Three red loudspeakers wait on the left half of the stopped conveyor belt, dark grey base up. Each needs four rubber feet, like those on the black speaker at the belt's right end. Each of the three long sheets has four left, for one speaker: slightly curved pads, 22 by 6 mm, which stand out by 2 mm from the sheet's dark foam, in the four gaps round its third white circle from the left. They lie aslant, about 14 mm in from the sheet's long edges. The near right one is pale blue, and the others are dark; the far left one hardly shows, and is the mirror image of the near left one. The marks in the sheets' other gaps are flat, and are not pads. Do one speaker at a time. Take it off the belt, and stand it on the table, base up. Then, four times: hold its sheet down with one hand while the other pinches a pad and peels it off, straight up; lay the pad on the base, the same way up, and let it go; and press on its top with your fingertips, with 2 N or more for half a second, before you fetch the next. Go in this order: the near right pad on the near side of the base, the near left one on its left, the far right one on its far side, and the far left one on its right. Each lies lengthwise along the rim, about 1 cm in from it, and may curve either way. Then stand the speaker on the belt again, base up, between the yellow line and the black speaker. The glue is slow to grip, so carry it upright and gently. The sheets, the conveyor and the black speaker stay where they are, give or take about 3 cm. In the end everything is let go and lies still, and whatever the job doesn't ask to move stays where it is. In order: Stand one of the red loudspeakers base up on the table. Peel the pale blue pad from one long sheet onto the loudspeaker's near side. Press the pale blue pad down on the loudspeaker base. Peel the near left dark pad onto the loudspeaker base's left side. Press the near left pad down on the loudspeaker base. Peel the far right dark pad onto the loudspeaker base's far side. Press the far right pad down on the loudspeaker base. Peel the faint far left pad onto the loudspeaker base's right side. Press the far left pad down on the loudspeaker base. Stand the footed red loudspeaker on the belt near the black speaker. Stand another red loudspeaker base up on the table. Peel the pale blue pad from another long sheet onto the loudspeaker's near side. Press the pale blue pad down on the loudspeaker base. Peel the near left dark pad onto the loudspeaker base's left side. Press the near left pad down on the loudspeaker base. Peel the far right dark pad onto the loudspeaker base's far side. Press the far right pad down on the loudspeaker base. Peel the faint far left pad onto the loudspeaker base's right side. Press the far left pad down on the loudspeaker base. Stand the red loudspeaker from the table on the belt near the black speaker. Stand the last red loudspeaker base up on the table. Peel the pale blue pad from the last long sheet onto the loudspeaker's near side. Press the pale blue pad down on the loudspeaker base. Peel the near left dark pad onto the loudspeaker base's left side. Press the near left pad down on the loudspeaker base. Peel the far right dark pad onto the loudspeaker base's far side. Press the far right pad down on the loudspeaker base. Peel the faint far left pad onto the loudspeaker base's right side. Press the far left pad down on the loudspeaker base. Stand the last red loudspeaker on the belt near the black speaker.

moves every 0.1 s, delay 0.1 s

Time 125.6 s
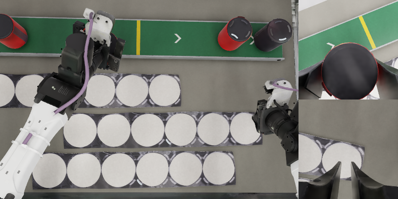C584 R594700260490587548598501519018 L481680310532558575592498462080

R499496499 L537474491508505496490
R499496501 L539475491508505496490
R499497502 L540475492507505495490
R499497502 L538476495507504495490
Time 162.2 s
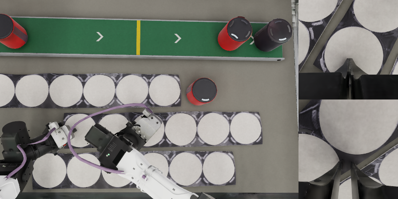C584 R495717238524594525575498433018 L451716247571557541551498414000

R497503502 L499508498
R497502502 L499508498
R497502502 L499508498
R497502502 L498508498
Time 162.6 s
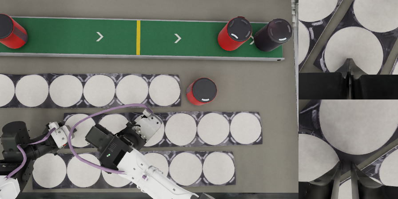C584 R495717238524594525575499433018 L451716247571557541551498414000

R497502502 L499508498
R497502502 L499508498
R497502502 L498508498
R497502502 L499508498
R498502502 L499508498
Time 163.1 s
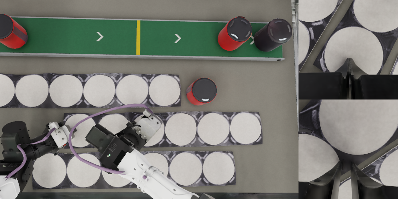C584 R495717238523594525575499433018 L451716247571557541551498414000

R498502501 L499508498
R498502500 L499508498
R498502500 L499508498
R498502500 L499508498
R499502501 L499508498
R499502501 L499508498
R499502501 L499508498
R498502500500501500482 L498508498
R498502500500501500482 L499508498
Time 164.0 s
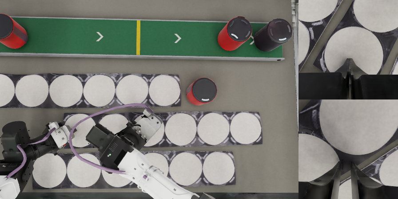C584 R495718238523594525575499434014 L451716247571557541551498414000

R500502500500501499489 L498508498
R502502499 L498508498
R502502498 L498508498
R502502499 L499508498
R501502499 L498508498
R501501499 L498508498
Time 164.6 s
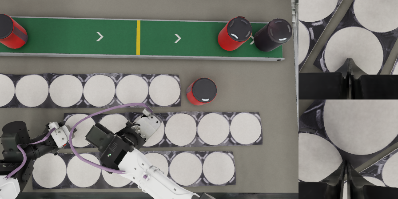C584 R494718238521594526575501434004 L451716247571557541551498414000

R499491501501500501497 L498508498
R497481503503500504497 L498508498
R495471504505500506496 L498508498
R494461505506500508496 L498508498
R497452508506498508496 L498508498
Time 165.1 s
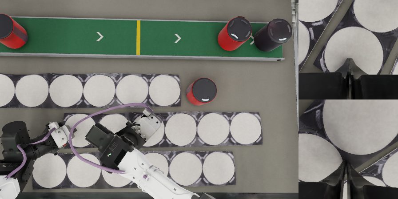C584 R494717238522594525574501433004 L451716247571557541551498414000

R500445511506495507496 L498508498
R514442521504490505496 L498508498498499502500
R532444527502485501497 L498508498
R544452530500483498497 L498508498498499502500
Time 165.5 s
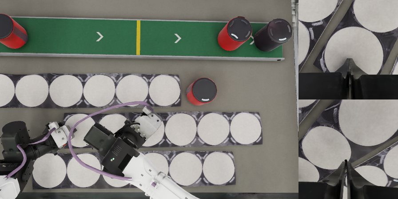C584 R493707242514594530576509436004 L451716247571557541551498414000

R547457530500482497497 L498508498498499502500
R542461526500480497497 L498508498498499502500
R529469516500482498497 L498508498498499502500
R528469515501482498497 L498508498498499502500
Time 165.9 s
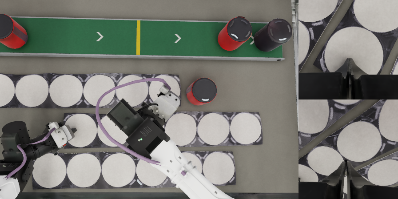C584 R506699253513595530582507443004 L451716247571557541551498414000

R530469517501482499496 L498508498498499502500
R536466523502481499496 L498508498498499502500
R531468521502485500497 L498508498498499502500
R531468522503484500497 L498508498498499502500
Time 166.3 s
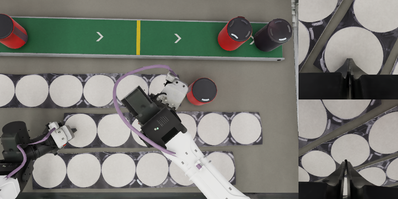C584 R514696258511595529589504454004 L451716247571557541551498414000

R530469520503483499496 L498508498498499502500
R534469522502481499496 L498508498498499502500
R528471519503484499497 L498508498498499502500
R532472521503484499496 L498508498498499502500
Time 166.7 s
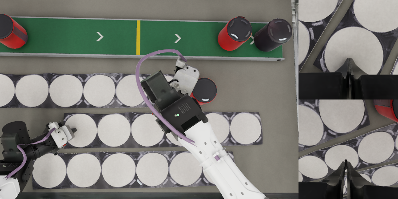C584 R523692266508595530593503464004 L451716247571557541551498414000

R532476520503483499496 L498508498498499502500
R535477523502481499497 L498508498498499502500
R529479519503484499497 L498508498498499502500
R528484519503484498497 L498508498498499502500
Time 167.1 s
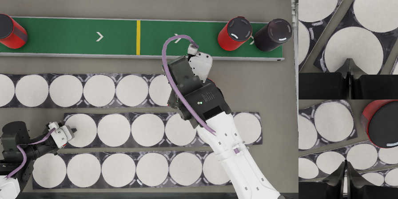C584 R532688272506595531596503474004 L451716247571557541551498414000

R522491515501483497497 L498508498498499502500
R519493515501483498497 L498508498497499502500
R517494516502485498496 L498508498498499502500
R517495512501488498497 L498508498498499502500
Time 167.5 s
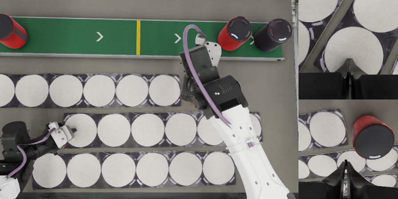C584 R539686277503595531599502485004 L451716247571557541551498414000

R512497510502489499496 L498508498497499502500
R507498509503490499497 L498508498497499502500
R505500507503491499497 L498508498497499502500
R505503507503492499497 L498508498497499502500
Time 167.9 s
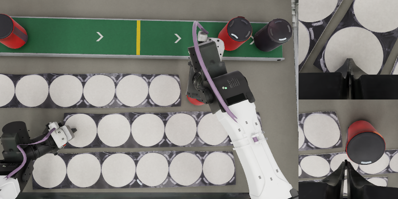C584 R542687279502595531600501492004 L451716247571557541551498414000

R506506507502492499496 L498508498498499502500
R507508506502493499497 L498508498497499502500
R506505506502494499497 L498508498497499502500
R505503505502495500497 L498508498497499502500
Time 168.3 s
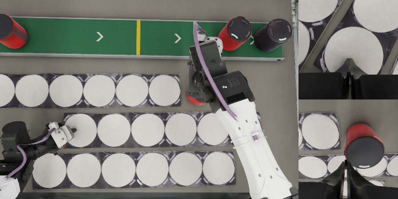C584 R543689280501595531600500496004 L451716247571557541551498414000

R504499505503496500496 L498508498497499502500
R503499504503496500497 L498508498497499502500
R504499503502497500497 L498508498497499502500
R503498503502497500497 L498508498497499502500
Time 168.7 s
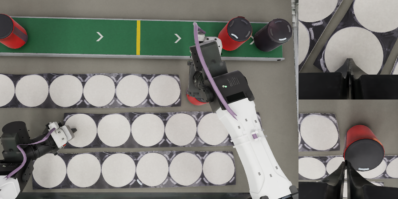C584 R543690280500595531600500498004 L451716247572557541551498414000

R503496503502498500497 L498508498497499502500
R502496502 L498508498497499502500
R501496501 L498508498497499502500
R500496500 L498508498497499502500
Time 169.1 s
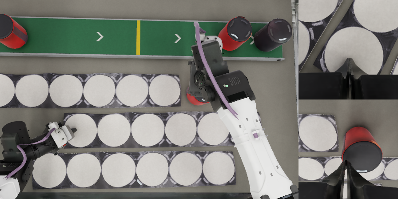C584 R544690281500595532600500500004 L451716247572557541551498414000

R500496500 L498508498497499502500
R500496499 L498508498497499502500
R500496499 L498508498497499502500
R500496499 L498508498497499502500
R500496500 L498508498497499502500
R500497500 L498508498497499502500
R500497500 L498508498498499502500
R500498500 L498508498497499502500
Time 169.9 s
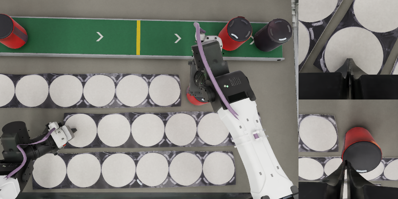C584 R544690281500595532600500500004 L451716247572557541551498414000

L498508498497499502500
L498508498497499502500
L498508498498499502500
L498508498497499502500
R502502502 L498508498497499502500
R503503504501500500497 L498508498497499502500
R503504505 L498508498497499502500
R502506504 L498508498498499502500
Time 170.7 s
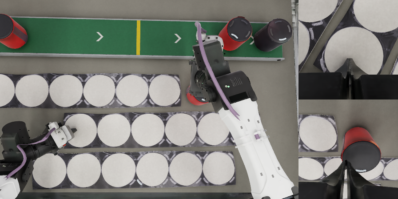C584 R545689282500594533600500500004 L451716247572556541551498414000

R500509503 L498508498498499502500
R499510501 L498508498497499502500
R500509501 L498508498497499502500
R500507501 L498508498497499502500
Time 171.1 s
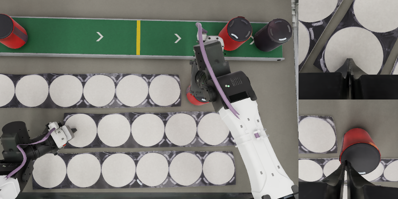C584 R545691282500594533600500499004 L451716247572556541551498414000

R500506501 L498508498497499502500
R499503502 L498508498497499502500
R499501503 L498508498498499502500
R499500503 L498508498497499502500
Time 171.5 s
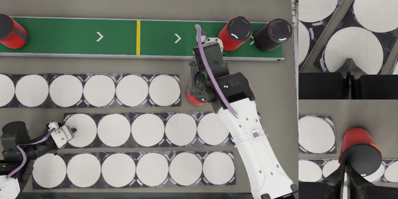C584 R545693281500595532600500499004 L451716247572556541551498414000

R499500502 L498508498497499502500
R499501502 L498508498497499502500
L498508498497499502500
L498508498497499502500
L498508498497499502500
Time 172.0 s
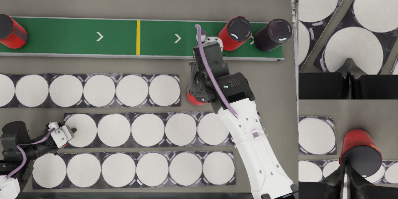C584 R545693282500594534600500499004 L451716247572556541551498414000

L498508498497499502500
L498508498497499502500
R500500500499500500514 L498508498497499502500
R500500500499500500511 L498508498497499502500
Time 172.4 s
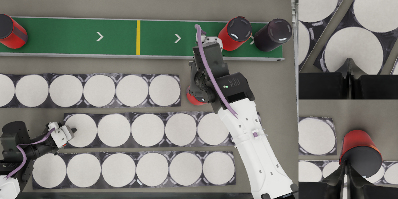C584 R545693282500594534600500500005 L451716247572556541551498414000

R500499500499500500510 L498508498497499502500
L498508498497499502500
L498508498497499502500
L498508498497499502500
R500494500501500500500 L498508498497499502500
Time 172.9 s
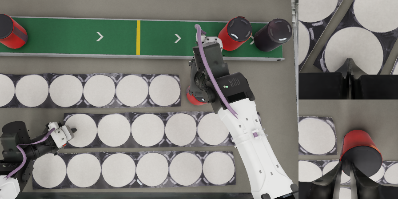C584 R545693282500594534600500500015 L451716247572556541551498414000

R501489500503500501500 L498508498497499502500
R500490500 L498508498497499502500
R499489500 L498508498497499503500
R496493500 L498508498497499503500
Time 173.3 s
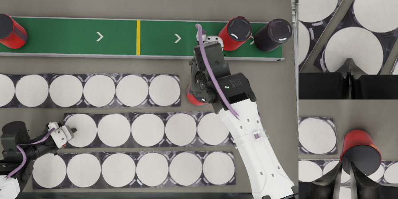C584 R545691282499594535600501500015 L451716247572556541551498414000

R494497500 L498508498497499502500
R494498499 L497508498497499502500
R496498500 L498508498497499503500
R496498500 L498508498497499503500
R496498500 L498508498497499503500
R496498500 L497508498497498503500
R496498500 L497508498497499503500
R496498500 L497508498497499503500
R497498500 L497508498497498503500
R499498501 L497508498497499503500
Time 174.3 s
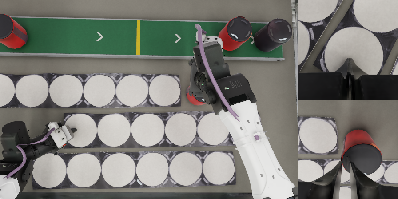C584 R544691282499594535600501501015 L451716247572556541551498414000

R500498501 L497508498497498503500
R501498501 L497508498497498503500
R501498501 L497508498497498503500
R501499501 L497508498497498503500
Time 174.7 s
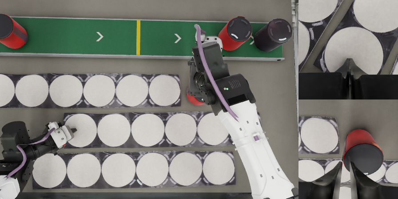C584 R544690282499594535600501500015 L451716247572556541551498414000

L497508498497498503500
L497508498497498503500
L497508498497498503500
L497508498497498503500
L497508498497498503500
L497508498497498503500
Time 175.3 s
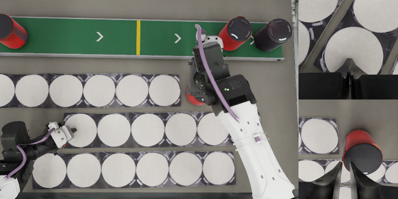C584 R544690282499593536600501500015 L451716247572556541551498414000

L497508498497498503500
L497508498497498503500
L497508498497498503500
L497508498497498503500
L497508498497498503500
L497508498497498503500
L497508498497498503500
R500505499498500499492 L497508498497498503500
R500508499497500499492 L497508498497498503500
R500511499497500499495 L497508498497498503500
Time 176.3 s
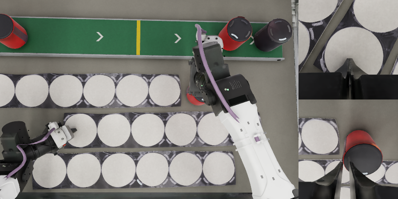C584 R544690282499593536600501500009 L451716247572556541551498414000

R500513499496500499500 L497508498497498503500
R500516499495500498500 L497508498497498503500
R500518499495500498500 L497508498497498503500
R500518499495500498500 L497508498497498503500
R500516499495500498500 L497508498497498503500
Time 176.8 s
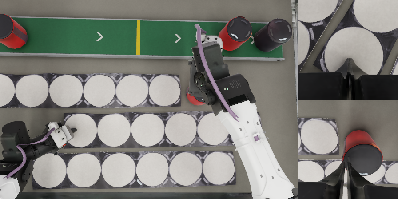C584 R544690282499593536600501500005 L451716247572556541551498414000

R500514499496500499500 L497508498497498503500
R500513499496500499500 L497508498497498503500
R500513499496500499500 L497508498497498503500
R500513499496500499500 L497508498497498503500
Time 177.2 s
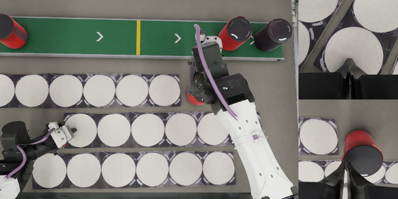C584 R544691282499594535600501500005 L451716247572556541551498414000

R500512499496500499500 L497508498497498503500
R500507499 L497508498497498503500
R500506499 L497508498497498503500
R500506499 L497508498497498503500
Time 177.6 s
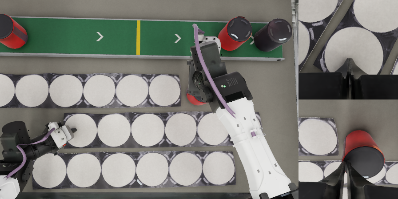C584 R544693282500594534600500500005 L451716247572556541551498414000

R500505499 L497508498497498503500
R500505499 L497508498497498503500
R500505499 L497508498497498503500
R500505499 L497508498497498503500
R500505499 L497508498497498503500
R500505499 L497508498497498503500
R500505499 L497508498497498503500
R500493499502500501500 L497508498497498503500
R500480500505500502500 L497508498497498503500
R501471499507500503500 L497508498497498503500
R501463499510500503500 L497508498497498503500
R495461494509496503500 L497508498497498503500
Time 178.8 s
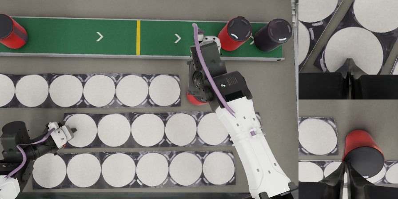C584 R544692282500594533600500500005 L451716247572556541551498414000

R489462489509492503500 L497508498497498503500
R478476481507486502500 L497508498497498503500
R471491473505481501500 L497508498497498503500
R474496477504483502500 L497508498497498503500
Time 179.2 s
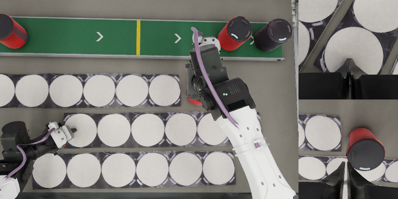C584 R541688279497593537600501505005 L451716247572556541551498414000

R473500481505482503500 L497508498497498503500
R472500485507481504500 L497508498497498503500
R474498487508482504500 L497508498497498503500
R470500486508480504500 L497508498497498503500
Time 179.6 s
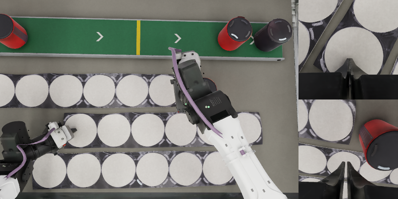C584 R534695271494594533598499521005 L451716247572556541551498414000

R469503488509479505500 L497508498497498503500
R474502490508481505500 L497508498497498503500
R474506490508479505500 L497508498497498503500
R474505493508479506500 L497508498497498503500
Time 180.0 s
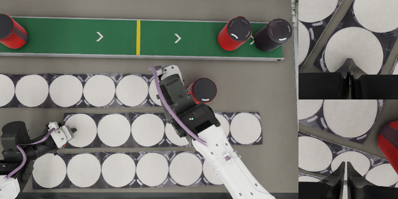C584 R527702265489594531593499537005 L451716247572556541551498414000

R477504495508480506500 L497508498497498503500
R479503497508480506500 L497508498497498503500
R482501501508481506500 L497508498497498503500
R485501502507482506500 L497508498497498503500
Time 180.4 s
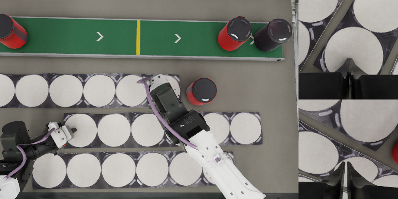C584 R522709261483594529586499552005 L451716248572556541551498414000

R486499502506484505500 L497508498497498503500
R488499503505487505500 L497508498497498503500
R490500502505489504500 L497508498497498503500
R491502501504491504500 L497508498497498503500
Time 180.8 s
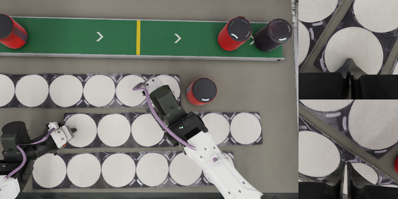C584 R520711261478593530579499561005 L451716248572556541551498414000

R493504501503492504500 L497508498497498503500
R492504501503492504500 L497508498497498503500
R492504501502493504500 L497508498497498503500
R493501501502494503500 L497508498497498503500
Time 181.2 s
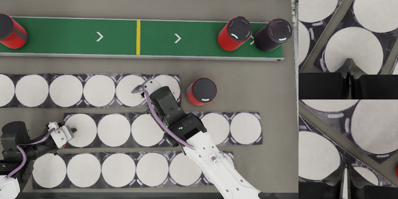C584 R520714261476592530576499564005 L451716248572556541551498414000

R493498502502495503500 L497508498497498503500
R494495501503496503500 L497508498497498503500
R494494501503496504500 L497508498497498503500
R494494501503496504500 L497508498497498503500
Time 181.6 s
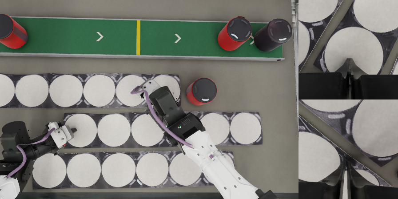C584 R520716261476593529576499565005 L451716248572556541551498414000

R494493501502496503500 L497508498497498503500
R495492501502497503500 L497508498497498503500
R495492502502498503500 L497508498497498503500
R496492502502499502500 L497508498497498503500
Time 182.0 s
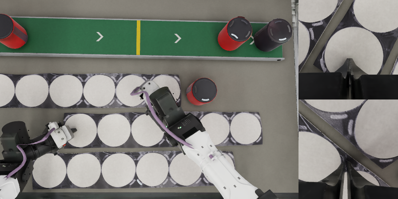C584 R519716261474592528574500567005 L451716248572556541551498414000

R498492502 L497508498497498503500
R499493501 L497508498497498503500
R499494501 L497508498497498503500
R500497501 L497508498497498503500
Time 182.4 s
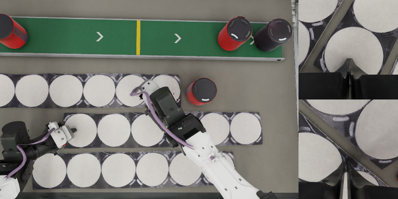C584 R518715261472591530573500568005 L451716248572556541551498414000

L497508498497498503500
L497508498497498503500
L497508498497498503500
R499503501500500500513 L497508498497498503500
R498506502501500501513 L497508498497498503500
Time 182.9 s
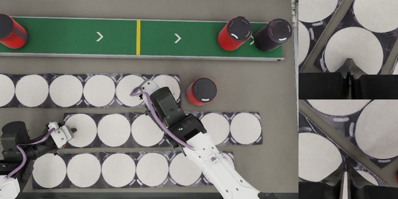C584 R518714262472591530573500568007 L451716248572556541551498414000

R498508502501500500510 L497508498497498503500
R499511501 L497508498497498503500
R501514498 L497508498497498503500
R502516496498500499500 L497508498497498503500
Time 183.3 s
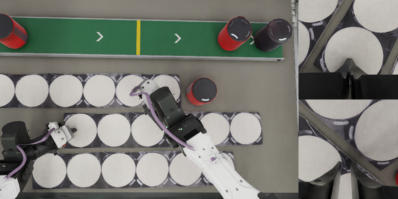C584 R517714262471590532573500568018 L451716248572556541551498414000

R502515496 L497508498497498503500
R502512498 L497508498497498503500
R502512498 L497508498497498503500
R502512497 L496508498497498503500
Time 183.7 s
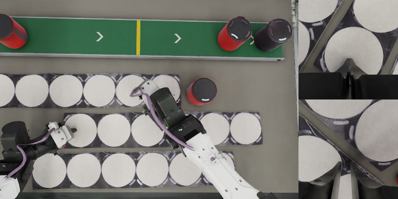C584 R517715262471590532573500568018 L451716248572556541551498414000

R502512497 L496508498497498503500
R502513497 L497508498497498503500
R502512497 L497508498497499503500
R502511497 L497508498497499503500
R502506498 L497508498497498503500
R501502500 L497508498497498503500
